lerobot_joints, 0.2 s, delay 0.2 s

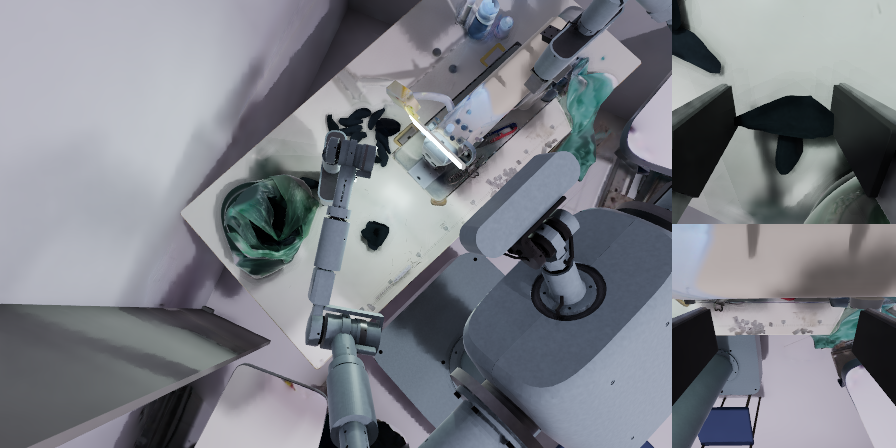R joints -158 -39 -118 -117 95 135 61, 313 -418 313, 0 -1 -100, -2 -100 1, 88. L joints -163 -109 142 -70 -10 98 85, 499 20 48, 5 -3 -100, -63 77 -6, 60. Camera 257 237 1312, 12 -12 -99, -69 -73 0
{"right_j1.pos": -158.2, "right_j2.pos": -39.2, "right_j3.pos": -118.1, "right_j4.pos": -116.8, "right_j5.pos": 95.0, "right_j6.pos": 135.2, "right_j7.pos": 60.5, "right_grip.pos": 100, "left_j1.pos": -163.4, "left_j2.pos": -109.0, "left_j3.pos": 141.6, "left_j4.pos": -70.3, "left_j5.pos": -9.8, "left_j6.pos": 98.3, "left_j7.pos": 85.2, "left_grip.pos": 68}

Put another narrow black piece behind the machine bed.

{"right_j1.pos": -158.2, "right_j2.pos": -39.2, "right_j3.pos": -118.1, "right_j4.pos": -116.8, "right_j5.pos": 95.0, "right_j6.pos": 135.2, "right_j7.pos": 60.5, "right_grip.pos": 100, "left_j1.pos": -163.2, "left_j2.pos": -108.7, "left_j3.pos": 142.5, "left_j4.pos": -71.7, "left_j5.pos": -9.7, "left_j6.pos": 98.0, "left_j7.pos": 85.8, "left_grip.pos": 63}
